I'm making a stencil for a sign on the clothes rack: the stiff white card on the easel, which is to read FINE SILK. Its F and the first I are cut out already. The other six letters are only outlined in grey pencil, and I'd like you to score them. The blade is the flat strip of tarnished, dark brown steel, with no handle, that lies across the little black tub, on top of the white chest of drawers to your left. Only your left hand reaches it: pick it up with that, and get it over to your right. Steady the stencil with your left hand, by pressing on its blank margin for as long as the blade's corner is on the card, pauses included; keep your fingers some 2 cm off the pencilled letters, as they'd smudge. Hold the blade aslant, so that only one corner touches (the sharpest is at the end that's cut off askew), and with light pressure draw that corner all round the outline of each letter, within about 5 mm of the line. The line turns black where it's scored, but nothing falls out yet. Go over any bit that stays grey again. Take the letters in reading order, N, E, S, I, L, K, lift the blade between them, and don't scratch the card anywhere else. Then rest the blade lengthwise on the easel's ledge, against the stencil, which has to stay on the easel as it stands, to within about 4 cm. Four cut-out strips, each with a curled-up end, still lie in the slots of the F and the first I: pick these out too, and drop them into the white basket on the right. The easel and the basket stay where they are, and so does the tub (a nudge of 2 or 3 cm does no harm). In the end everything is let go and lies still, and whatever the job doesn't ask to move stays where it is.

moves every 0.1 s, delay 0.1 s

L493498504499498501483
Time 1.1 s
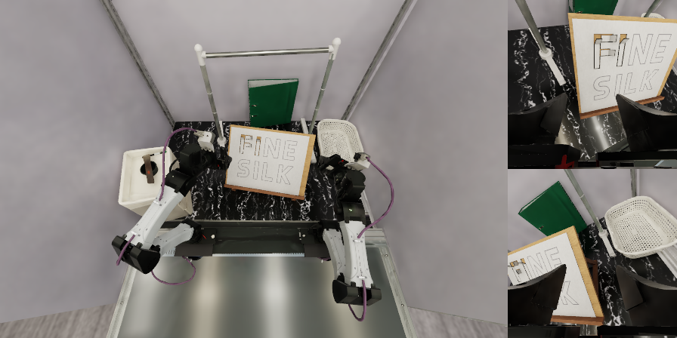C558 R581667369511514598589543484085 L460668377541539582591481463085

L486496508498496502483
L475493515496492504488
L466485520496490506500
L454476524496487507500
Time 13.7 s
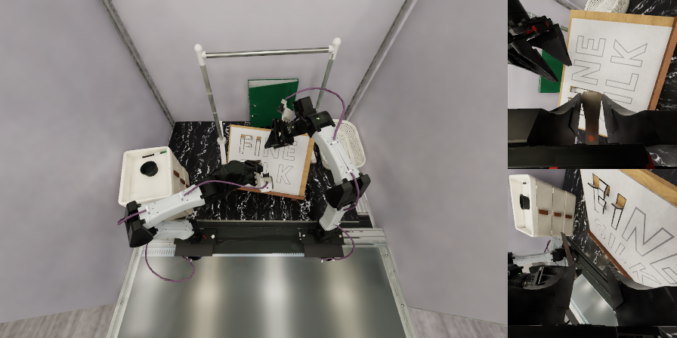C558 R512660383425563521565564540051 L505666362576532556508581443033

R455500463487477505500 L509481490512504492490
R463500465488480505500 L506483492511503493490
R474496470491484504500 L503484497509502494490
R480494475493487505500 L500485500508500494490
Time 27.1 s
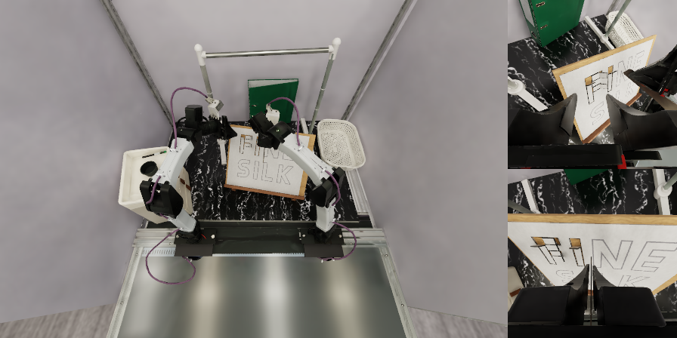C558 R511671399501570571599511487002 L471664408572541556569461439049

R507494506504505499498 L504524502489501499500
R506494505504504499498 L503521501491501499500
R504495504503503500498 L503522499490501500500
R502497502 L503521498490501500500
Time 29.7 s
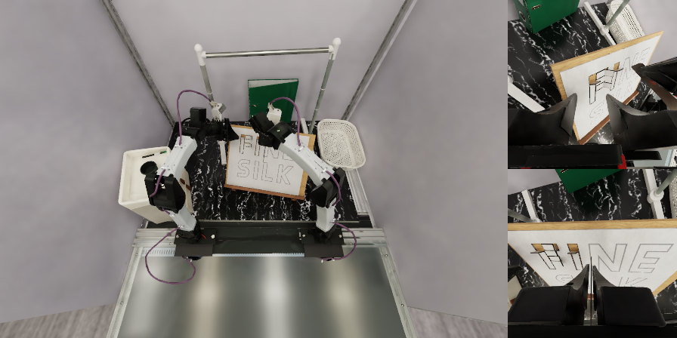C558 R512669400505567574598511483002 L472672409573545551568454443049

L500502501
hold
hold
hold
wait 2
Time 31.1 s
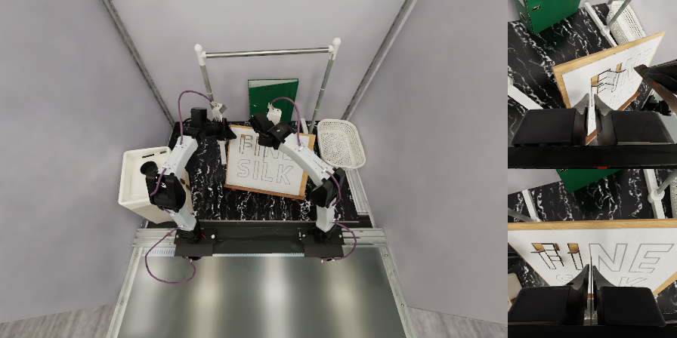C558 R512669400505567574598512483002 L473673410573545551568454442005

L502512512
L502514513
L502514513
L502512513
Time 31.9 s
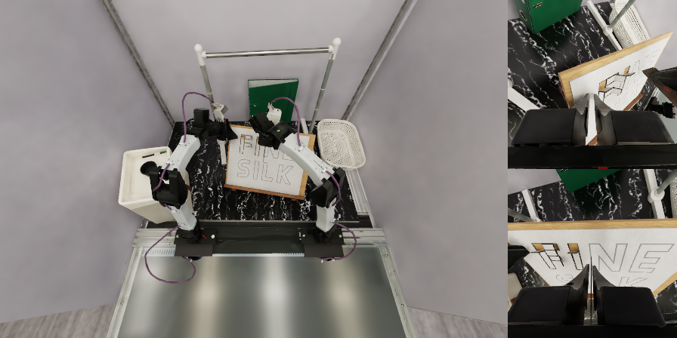C558 R512669400505567574598512483002 L473677414574545550568454443005

L501508510
L501508510
L500508510
L500509511
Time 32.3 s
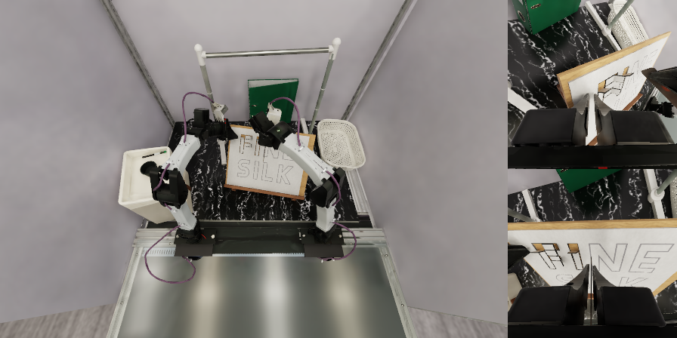C558 R512669400505567574598512483002 L474677414574545550567453442005

L500509511
L500510512
L499510512
L498511510500498503500
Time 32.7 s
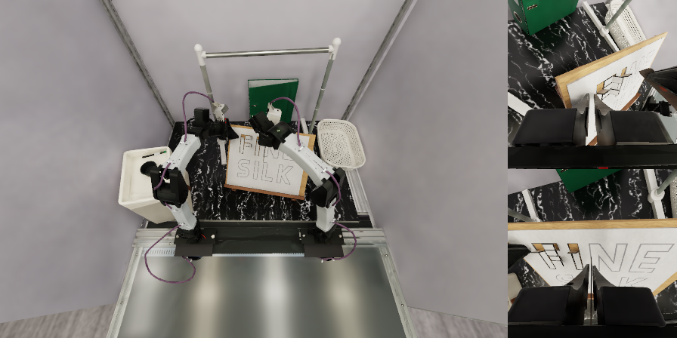C558 R512669400505567574598512483002 L475677414576543548565451441005

L496511510500497504500
L496511510500497504500
L495511510500497504500
L495511509500497504500
L495511509500496504500
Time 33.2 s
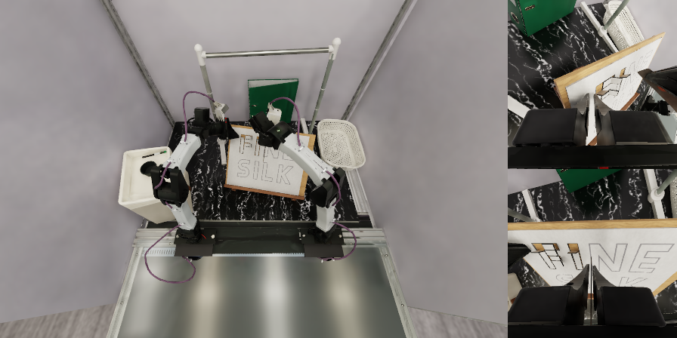C558 R512669400505567574598512483002 L475677414577543547564451441004

L495511509500496504500
R497499502500501500498 L495511509500496504500
R493498504501503500498 L495511509500496504500
R490497506502504500498 L495512509500496504500
R490498509502506499498 L495512509500496504500
R492501506501505498498 L495512509500496504500
R498503504500503497498 L495512509500496504500
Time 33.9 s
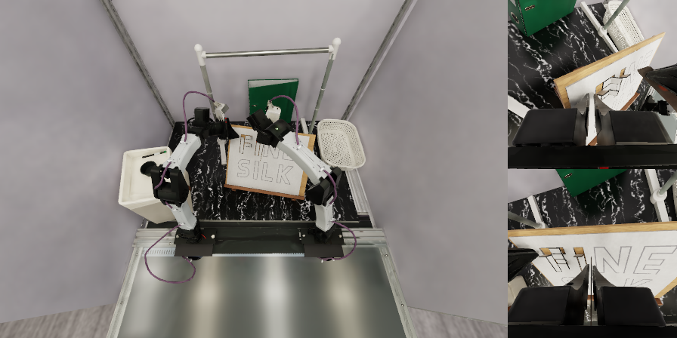C558 R510668402505566575597515481002 L475677414577543547564451441004

R505503503500501498498 L495512509500496504500
R508501503 L495512509500496504500
R509501504500499498498 L495512509500496504500
R507497503 L495512509500496504500
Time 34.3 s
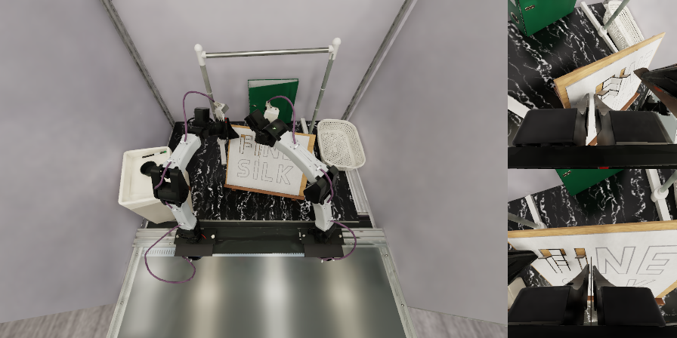C558 R509670403506567574597513480002 L475677414577543547564451441004

R506493503502498500498 L495512509500496504500
R504491501502497501498 L495512510500496504500
R503490500502496500498 L495512510500496504500
R501490500502496500498 L495512510500496504500
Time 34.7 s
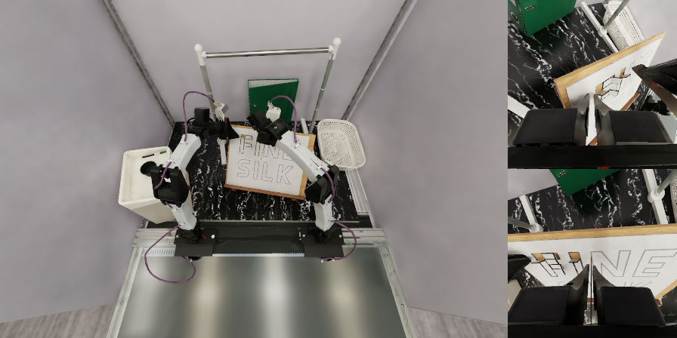C558 R512671404507568573597512479002 L475677414577543547564451441004

R500492500502497500498 L495512510500496504500
R500493499502498500498 L495512510500496504500
R500493499 L495512510500496504500
R500495503 L495512510500496504500
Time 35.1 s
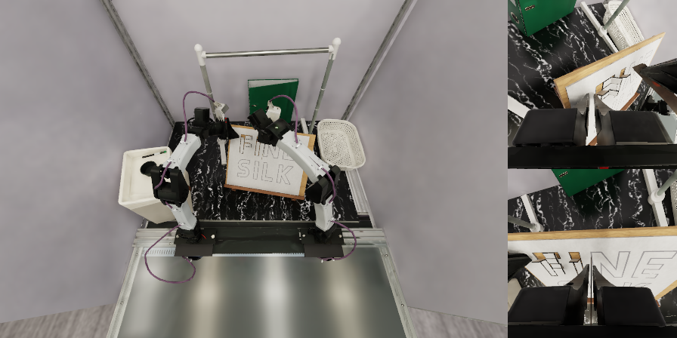C558 R512670404506567574597512481002 L475677414577543547564451441004

R500497507501501500498 L495512510500496504500
R500501510501503500498 L495512510500496504500
R499503510 L495512510500496504500
R499509510499503499498 L495512510500496504500
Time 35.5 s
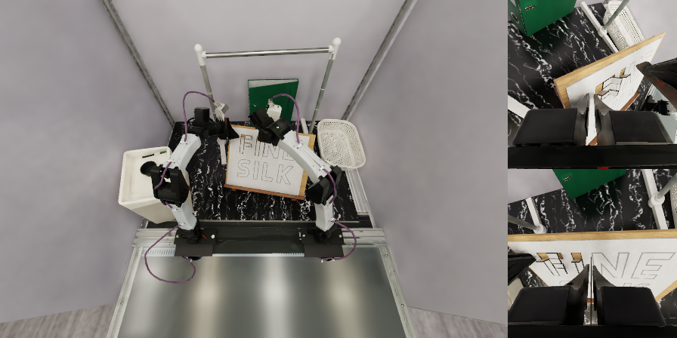C558 R512667405505565575597514482002 L475677414577543547564451441004

R500516511497503498498 L495512510500496504500
R499518511497503497498 L495512510500496504500
R501518510497503497498 L495513510500496504500
R502518509497503496498 L495513510500496504500
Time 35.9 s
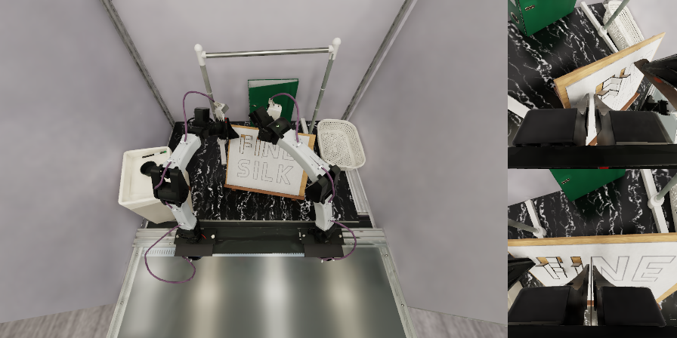C558 R512669407506566575597513480002 L475677414577543547564451441004

R500516504497502496498 L495513510500496504500
R498517500496501496498 L495512510500496504500
R497519496495500496498 L495513510500496504500
R497521494494500495498 L495513510500496504500
R496523491493499495498 L495513510500496504500
R497523491493499495498 L495513510500496504500
R496525489493499494498 L495513510500496504500
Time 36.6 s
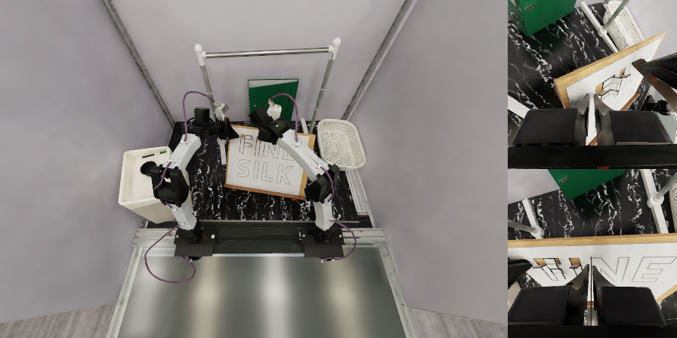C558 R512670407507567574597512480002 L475677414577543547564451441004

R497526488493499494498 L495513510500496504500
R498527487492499494498 L495513510500496504500
R499527486492499494498 L495513510500496504500
R499526487493499494498 L495513510500496504500
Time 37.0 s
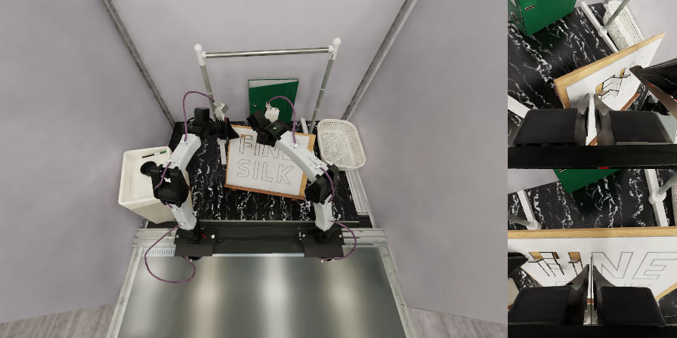C558 R511673404507568573598509482002 L475677414577543547564451441004

R499526486492499494498 L495513510500496504500
R499526487493499494498 L495513510500496504500
R499524488493499494498 L495513510500496504500
R499526486493499493498 L495513510500496504500
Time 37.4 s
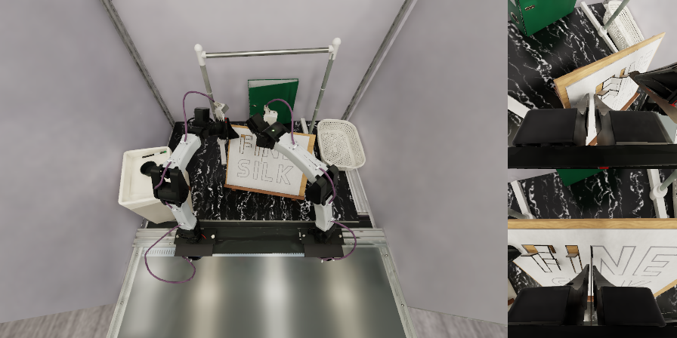C558 R511676401507570571598506484002 L475677414577543547564451441004

R499525487493499494498 L495512510500496504500
R499525486493499493498 L495513510500496504500
R500522489493499494498 L495513510500496504500
R501522489494499494498 L495513510500496504500
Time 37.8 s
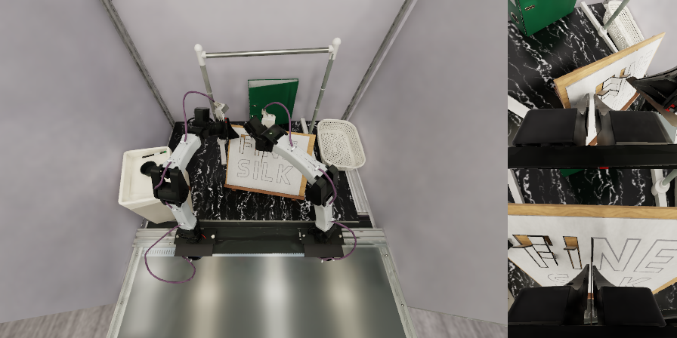C558 R510678399507572569599504486002 L475677414577543547564451441004

R501523488493499494498 L495512510500496504500
R500525486493499493498 L495512510500496504500
R499524486493499493498 L495513510500496504500
R500525486493498493498 L495512510500496504500
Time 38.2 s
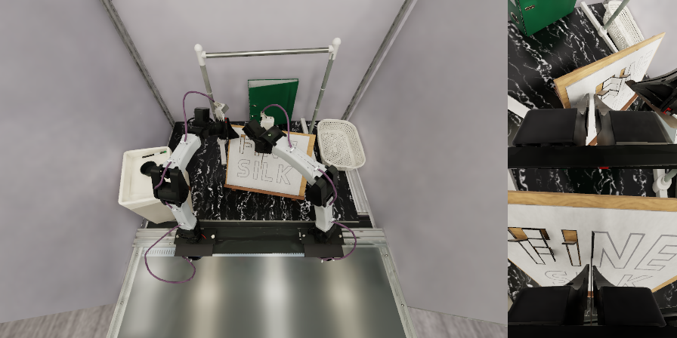C558 R509681397508573568599501487002 L475677414577543547564451441004

R501525485493498493498 L495512510500496504500
R501525485493499493498 L495512510501496504500
R501524486493499493498 L495512510500496504500
R500523487494499493498 L495512510500496504500
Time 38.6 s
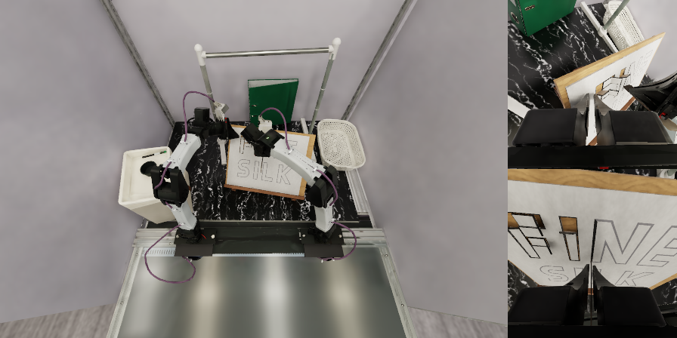C558 R508684393508575566599498490002 L475677414577543547564451441004

R500524486493499493498 L495512510500496504500
R501524485493498493498 L495512510500496504500
R502522488494499493498 L495512510500496504500
R506518492495501494498 L495512510500496504500
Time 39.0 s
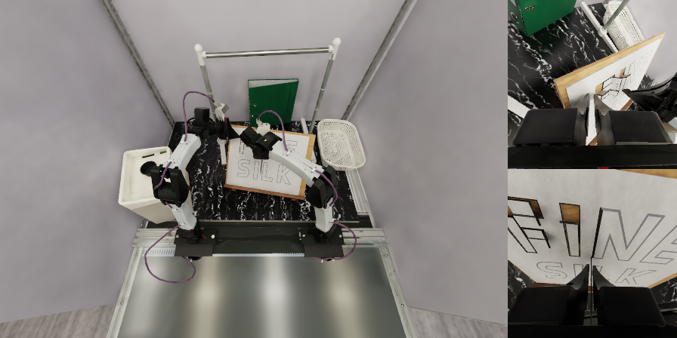C558 R508686391509576564600495492002 L475677414577543547564451441004

R509513497496502495498 L495512510500496504500
R513510501497503495498 L495512510500496504500
R515509502498504495498 L495512510500496504500
R516508503498504495498 L495512510500496504500
R519508502498505494498 L495512510500496504500
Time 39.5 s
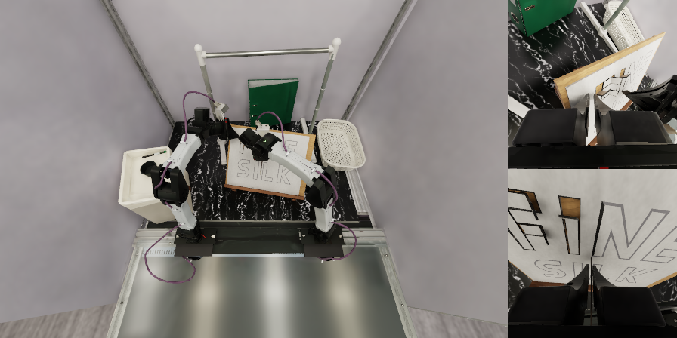C558 R508687390509576564600495492002 L475677414577543547564451441004

R522508501498505494498 L495512510501496504500
R525508500498506494498 L495512510500496504500
R528508499498506493498 L495512510500496504500
R526508500498506493498 L495512510500496504500
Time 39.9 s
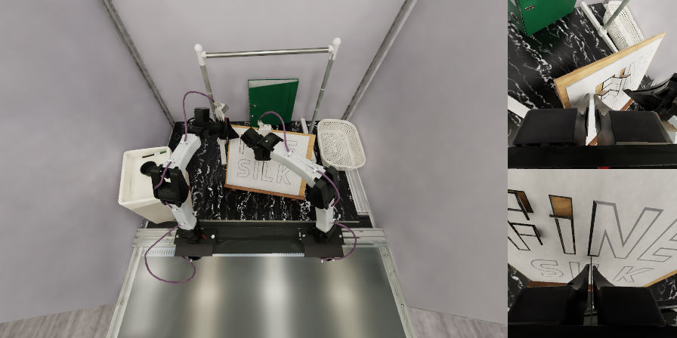C558 R510687390509577563599495491002 L475677414577543547564451441004

R519507503499505494498 L495512510500496504500
R512505506500504495498 L495512510500496504500
R508503509501504496498 L495512510500496504500
R505502511502504497498 L495512510500496504500
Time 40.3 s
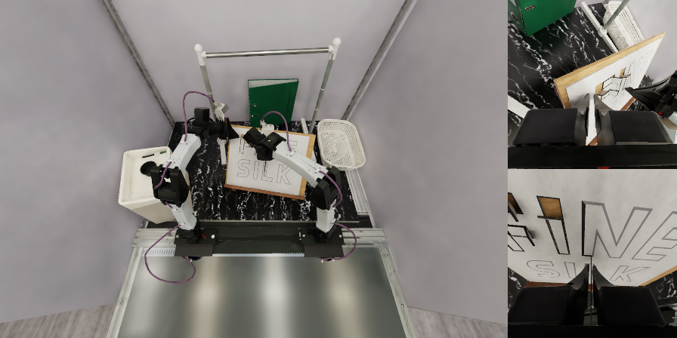C558 R512687390510577563599495490002 L475677414577543547564451441004

R502500513503504498498 L495512510500496504500
R502500513503504498498 L495512510500496504500
R503498515504505499498 L495512509500496504500
R503498516504505499498 L495512510500496504500
R504497517504505499498 L495512510501496504500
